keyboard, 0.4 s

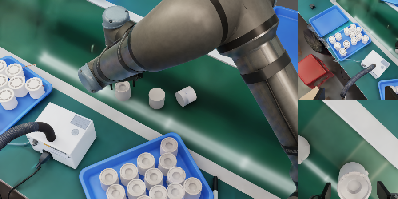R -91 1010 761, 0 100 0, -98 0 -18, 72. L -367 430 346, -18 88 44, 94 3 33, 87. Camera 1057, 0 82 57, 100 0 0

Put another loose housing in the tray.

R> x38
